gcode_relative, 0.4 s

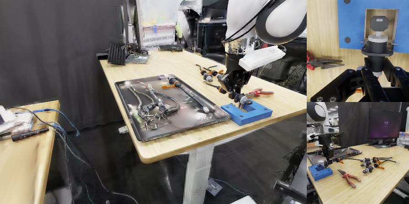R 438 -75 53, -4 -17 -98, 33 93 -18, 27. Camera 206 534 346, 66 -58 -48, -67 -74 -3

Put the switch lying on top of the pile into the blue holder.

G91 G1 X-0.4 Y0.1 Z0.2 A0.0 B0.0 C0.0 S0.3
